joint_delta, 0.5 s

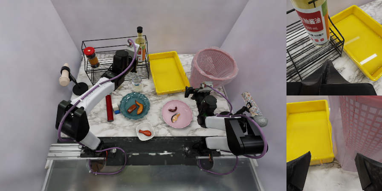R joints 3 78 11 65 2 0, 358 -285 128, 100 3 -3, 3 -100 -1, 88. L joints -27 92 74 1 -1 0, 452 78 255, 86 -42 -29, -45 -89 -1, 0. Camera -113 44 852, 49 -1 -87, -1 -100 0

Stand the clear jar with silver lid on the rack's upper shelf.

L500453341621501496582
